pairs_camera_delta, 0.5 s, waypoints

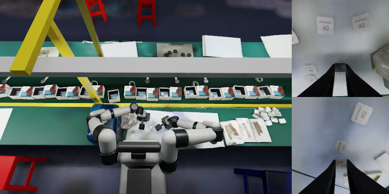R 171 238 1308, 0 46 89, -48 -78 40, 19. L -20 192 1332, -1 45 89, -99 -12 5, 19. Camera 1290, 0 -46 -89

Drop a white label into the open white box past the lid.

R: position x=-5 y=-68 z=-40 rotation rx=+2.3 ry=+0.0 rz=+1.9 grip=-3 | L: position x=-5 y=-61 z=-47 rotation rx=+1.0 ry=-5.6 rz=-11.5 grip=-3
